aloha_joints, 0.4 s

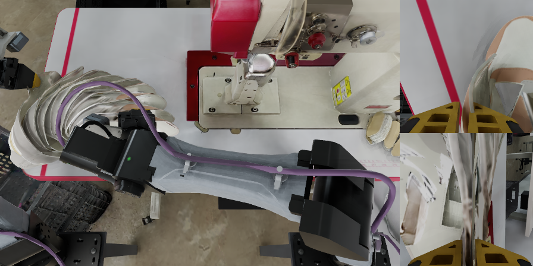R joints 73 120 98 -42 48 -25, 255 116 152, 79 7 -61, 61 -10 78, 5. L joints 26 119 92 -66 34 42, 383 399 90, 21 -52 -83, -30 -84 45, 3. Camera 4 -5 697, 37 0 -93, 0 -100 0
[0.459, 2.081, 1.612, -1.155, 0.588, 0.733, 0.03, 1.278, 2.093, 1.703, -0.726, 0.829, -0.432, 0.05]

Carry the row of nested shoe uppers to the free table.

[0.467, 2.046, 1.560, -1.155, 0.492, 0.725, 0.00, 1.291, 2.094, 1.676, -0.716, 0.769, -0.409, 0.00]
